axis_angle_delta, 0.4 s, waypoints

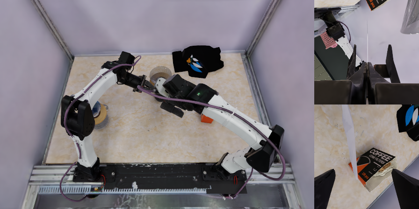R 269 -116 238, 61 14 -78, 73 -47 49, 91. L 317 -4 228, -15 -85 -51, 79 -42 45, 0. Camera -157 -31 955, 49 3 -87, 0 -100 -4

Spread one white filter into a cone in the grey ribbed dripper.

right position: 1.0 -3.3 -0.8; rotation: 0.74 -0.53 0.41 9.7; gripper: 9.1
left rotation: 0.43 0.62 -0.65 0.1
